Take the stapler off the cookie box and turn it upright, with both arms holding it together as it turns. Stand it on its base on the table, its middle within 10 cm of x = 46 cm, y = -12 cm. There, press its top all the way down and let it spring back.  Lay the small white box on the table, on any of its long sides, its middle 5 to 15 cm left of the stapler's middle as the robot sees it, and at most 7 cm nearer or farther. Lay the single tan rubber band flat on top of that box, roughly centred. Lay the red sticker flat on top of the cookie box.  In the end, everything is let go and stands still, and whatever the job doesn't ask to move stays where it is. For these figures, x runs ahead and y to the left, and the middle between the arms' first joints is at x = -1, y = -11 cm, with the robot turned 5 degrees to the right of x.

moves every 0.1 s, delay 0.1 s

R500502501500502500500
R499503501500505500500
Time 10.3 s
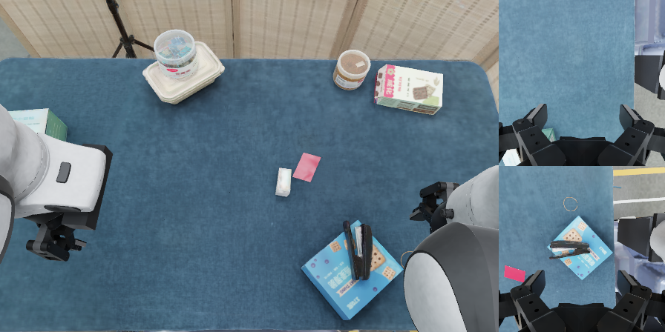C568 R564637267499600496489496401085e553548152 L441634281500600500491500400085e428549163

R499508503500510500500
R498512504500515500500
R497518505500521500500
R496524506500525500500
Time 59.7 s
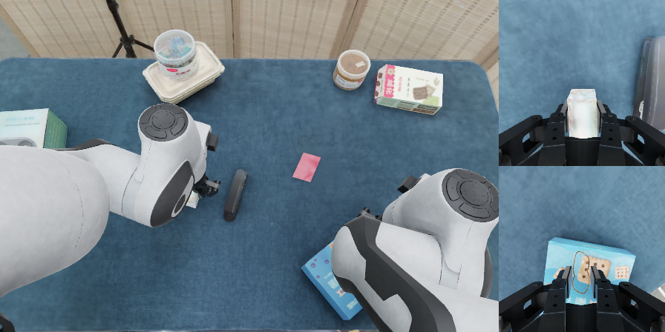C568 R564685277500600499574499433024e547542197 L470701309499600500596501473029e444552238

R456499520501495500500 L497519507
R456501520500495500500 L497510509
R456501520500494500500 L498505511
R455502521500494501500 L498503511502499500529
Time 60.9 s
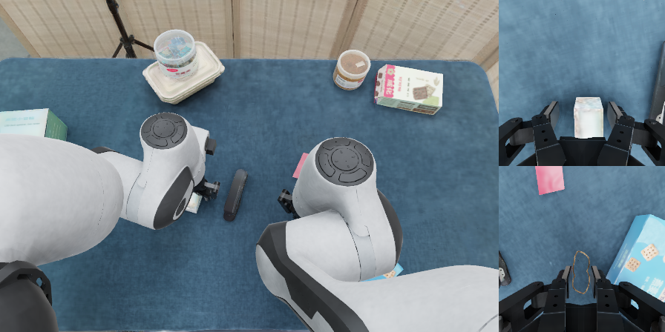C568 R529685289502600500586499449024e550543206 L469707311499600501597501474058e445555243

R453503520499495502500 L496462497
R454503519499495501500 L488451492
R457504519499496501500 L481444488
R465504517500497501500 L479450485
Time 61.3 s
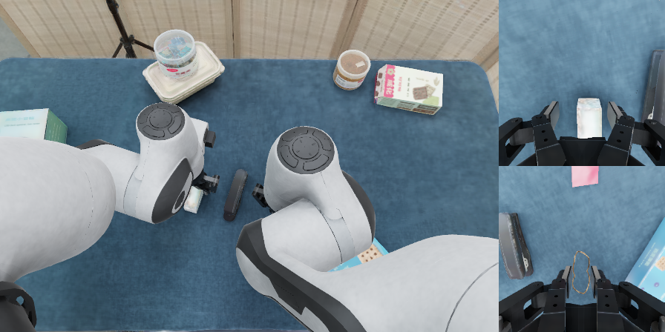C568 R517684293501600500590499456024e553545213 L469700313500600502597501474058e444553239

R468505517500497501500 L470457479
R469505517500497501500 L462464474
R471505516 L460471473
R469505516500497500500 L455475471
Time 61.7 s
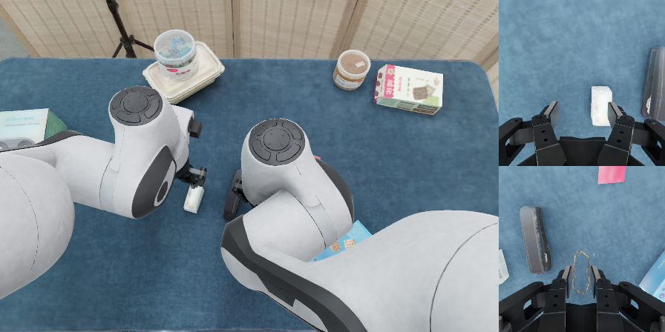C568 R508684295500600500592500460024e554547218 L462689312500600502597501474058e440547230

R468505516500497500500 L454477470
R469505516500497500500 L456480470
R468505517500497500500 L455480469
R468506518500497500500 L454481469
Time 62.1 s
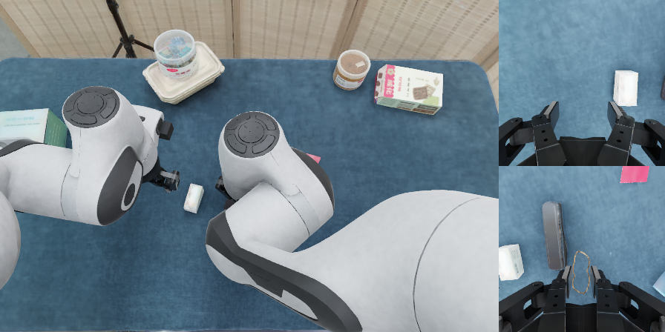C568 R501684298500600500593500464024e554549223 L450684309499600502597501475058e436544222

R470506518 L456481470
R469507518500497500500 L455481469
R469507518500497500500 L455481469
R470507517500497499500 L457482470
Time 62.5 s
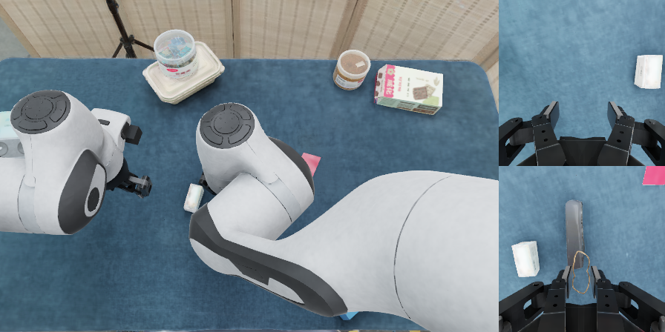C568 R494684300500600499595500468024e554551227 L438681305500600502597501475058e432543216

R465508518501497499500 L455482469
R461509520501497499500 L454482469
R458512521 L461484471
R459514521501499499500 L470487474
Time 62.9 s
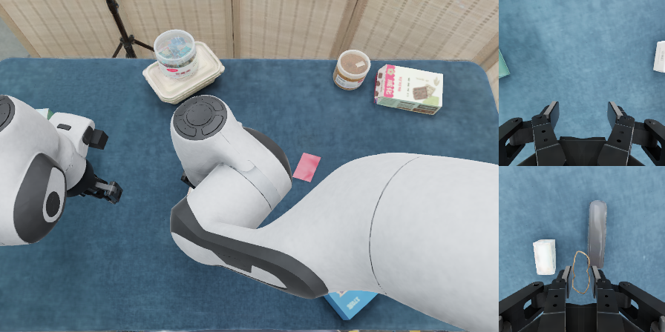C568 R484684303500600499596500473024e552555233 L424677301501600502597500476058e429541208

R468514519 L482491478
R474517517 L492494481498502501500
R478518516 L496496484498502501500
R481518516 L497497485498502501500
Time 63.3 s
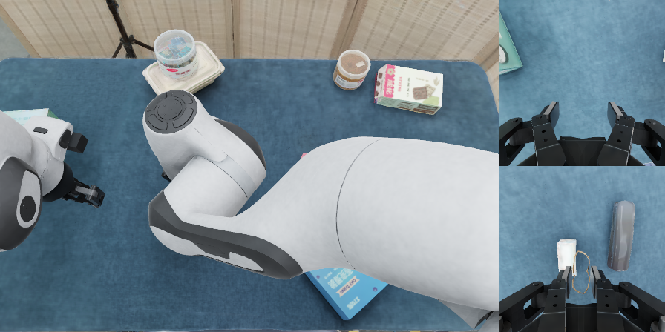C568 R476686305499600499597500475024e549559238 L419675299501600502597500476058e427541204

R483516514 L497497485498501501500
R486516513 L497497485
R488516512 L497497487
R489516511 L498497491
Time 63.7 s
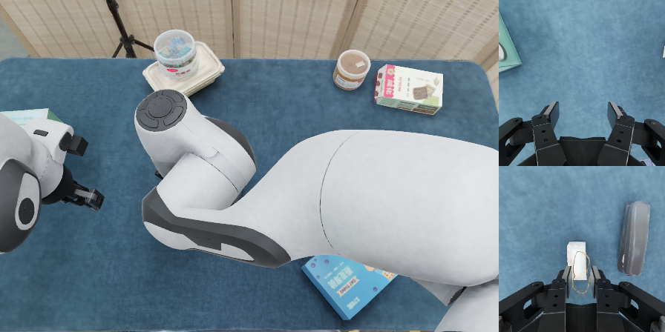C568 R471689307499600498597500475024e547563242 L418675297501600501597500474058e427541203

R490516511 L499497495
R491516510 L501499498
R493516509
R494514509 L501501501
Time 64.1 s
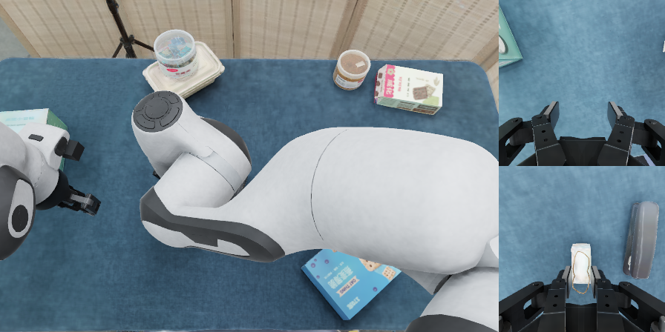C568 R470691308499600498597500475024e546565244 L418673294500600501597500474058e427541200

R495511509 L501502502
R495509509 L500502502
R496508509 L500502502
R496507508 L499502502
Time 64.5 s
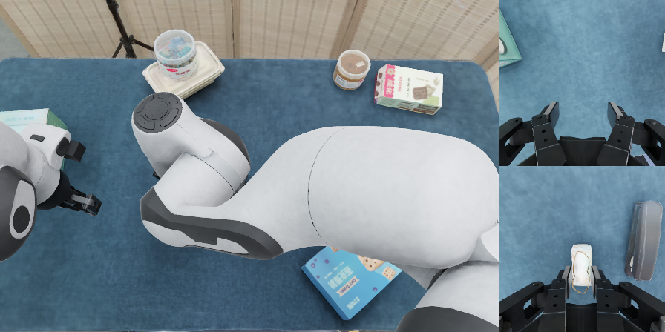C568 R470692308499600498597500475024e545566245 L418673294500600501596500474058e427541200

R496508508 L499502502
R495507506 L499502502
R496506504 L500501502
R497503503 L500501502
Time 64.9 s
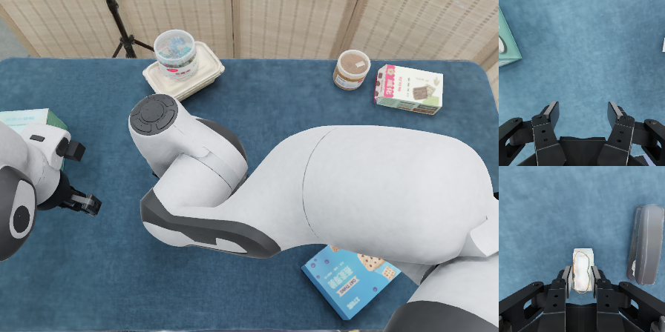C568 R469694310501600499596499474024e545567246 L418674294500600501597500474058e427541200

R499500502 L500500503
L500500503
R501498500 L500499503
L500499503
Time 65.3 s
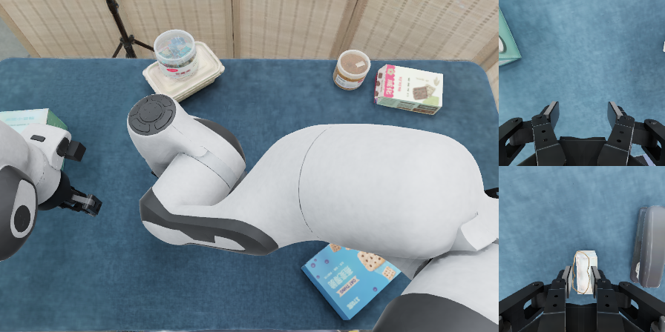C568 R468695310501600500596499473024e544568247 L418674294500600500597500474058e427541201

hold
hold
hold
hold
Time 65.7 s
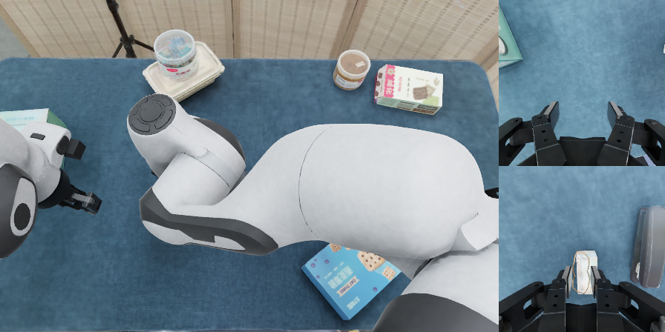C568 R468694310501600500596499473024e544568247 L418674295500600501597500474058e427541201

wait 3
R501499499
R501499499
R501499499
R501499499
R501499499
R502500496
R503501494
R504502492499499501500
R505503491
R505504491
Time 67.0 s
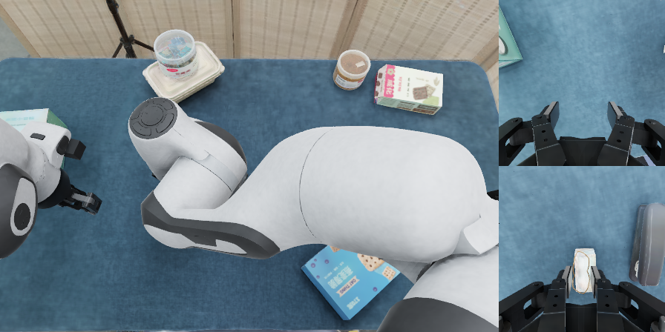C568 R469695309501600500596499474024e544567246 L418674295500600500597500474058e427541201

R503505493
R502506494
R500506496
R500505498
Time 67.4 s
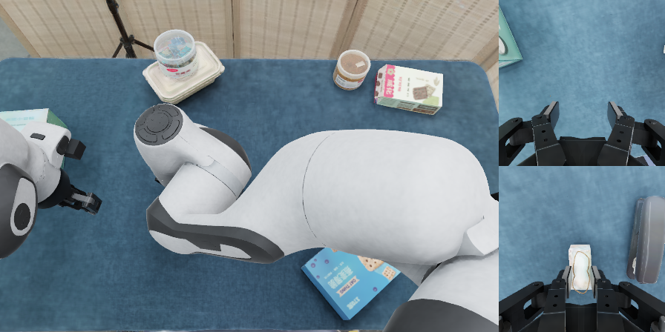C568 R470696307500600499597500474024e545567246 L418674295500600500597500474058e427541201

R500504500
R500503502
R500502503
R500502503
R500502502
R500502502
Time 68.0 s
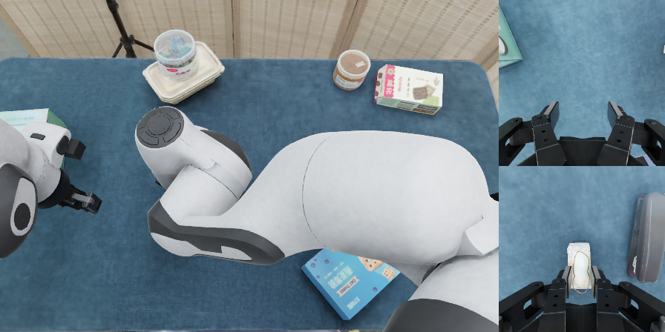C568 R470697306500600499597500474024e545567246 L418674295500600500597500474058e427541201

R499502501
R499502501
R498501501
R498501501
R498501501
R498501501
R498501501
R498501501
R498501501
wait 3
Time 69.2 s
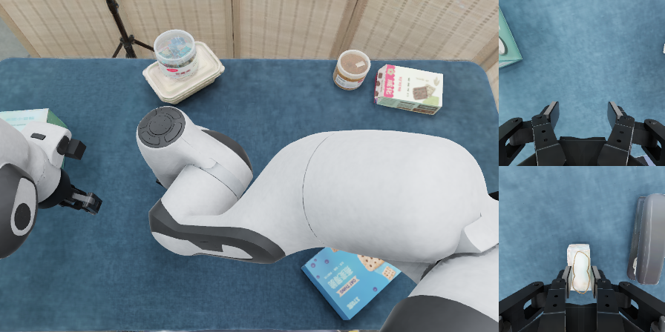C568 R470698307500600499597500474024e545567246 L418674295500600500597500474058e427541201

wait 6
R501500501
R500500501
R499501502
R498501502
R499501502500500499536
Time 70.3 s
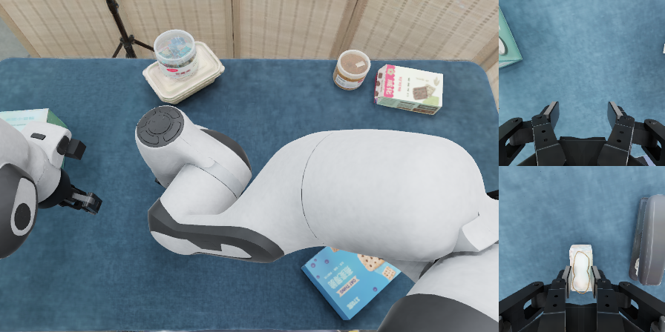C568 R470697307499600499597500474024e545567246 L418674295500600501597500474058e427541201

R499501501500500499536
R500501500500501499532
R501501500500501499523
R501500500500501499513
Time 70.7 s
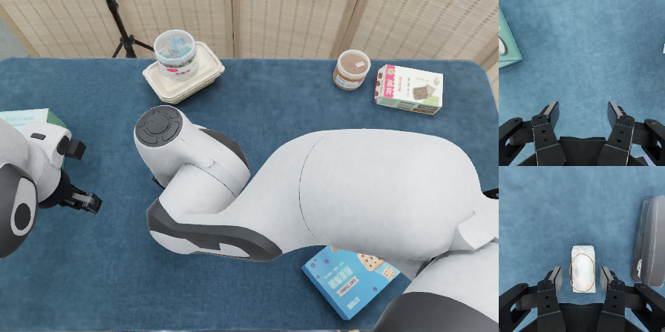C568 R469698307499600500597500475051e544568247 L418674295500600501597500474058e427541201

hold
hold
hold
hold
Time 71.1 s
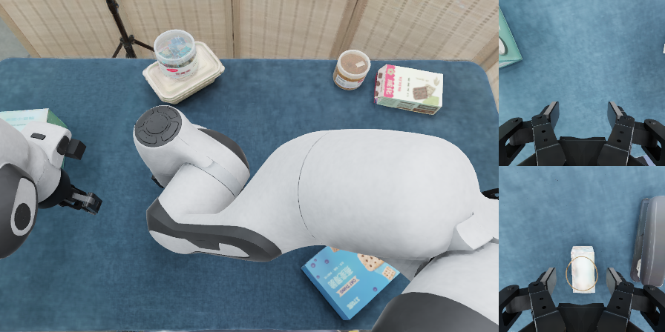C568 R469698307500600500597500474060e544568247 L418674295500600501597500474058e427541201

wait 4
R501494500
R501488500
R509478502
R516468504
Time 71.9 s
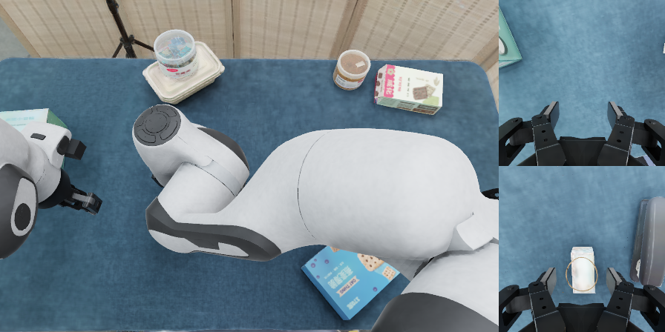C568 R469697308500600500596499473060e544567246 L418674295500600501597500474058e427541201

R529465506500501500500
R540466507
R542473503499501501500
R546484500498501501500
